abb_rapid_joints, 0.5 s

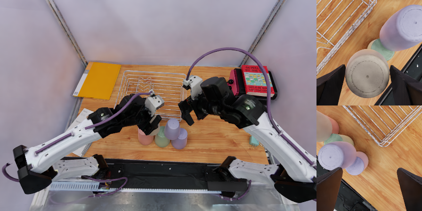R joints 44 66 80 -60 1 1, 209 -113 292, 52 47 -71, 68 -74 0, 85. L joints -53 64 62 -39 1 1, 187 53 234, 44 -62 -66, -81 -58 1, 67. Camera -115 11 862, 52 2 -86, 2 -100 -1
T_ROB_R: MoveAbsJ [43.8,66.1,80.2,-59.8,0.9,1.1], vmax, fine, tool0;
T_ROB_R: g_MoveTo 85.0;
T_ROB_L: MoveAbsJ [-53.5,64.2,61.8,-39.5,0.5,0.8], vmax, fine, tool0;
T_ROB_L: g_MoveTo 67.1;

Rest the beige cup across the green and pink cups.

T_ROB_R: g_MoveTo 85.4;
T_ROB_L: MoveAbsJ [-54.3,64.4,57.9,-35.9,-0.1,0.4], vmax, fine, tool0;
T_ROB_L: g_MoveTo 44.8;
